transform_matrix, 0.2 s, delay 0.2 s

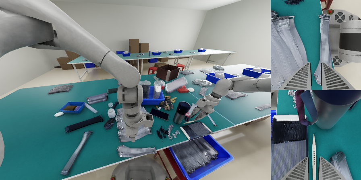R 459 -454 52, -7 26 -96, 97 24 0, 22. L 267 47 127, 0 0 -100, -100 -4 0, 22. Base. Camera 52 26 628, 82 2 -57, 2 -100 -1
right matrix: -0.227 0.972 -0.066 0.459 0.937 0.236 0.257 -0.454 0.265 -0.003 -0.964 0.052; gripper: 0.022
left matrix: 0.036 -0.999 0.002 0.267 -0.999 -0.036 0.003 0.047 -0.003 -0.002 -1.000 0.127; gripper: 0.022
base: 0.000 0.000 0.000

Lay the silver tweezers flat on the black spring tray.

right matrix: -0.223 0.973 -0.061 0.460 0.935 0.231 0.271 -0.451 0.277 0.003 -0.961 0.032; gripper: 0.021
left matrix: 0.123 -0.992 -0.001 0.289 -0.992 -0.123 0.001 0.100 -0.001 0.001 -1.000 0.153; gripper: 0.024
